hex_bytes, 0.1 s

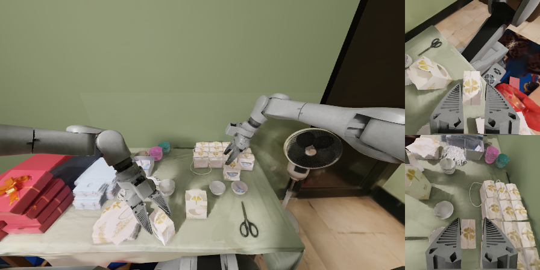R 134 462 621, -40 90 15, 3 -15 99, 69. L -160 520 311, 39 90 -19, -65 12 -75, 72. Base. Camera 599, 0 46 89, 100 0 0

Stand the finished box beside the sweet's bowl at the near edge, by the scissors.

7727EA7B07EB7FC8056AA82A7D97237F27FF812635800800800
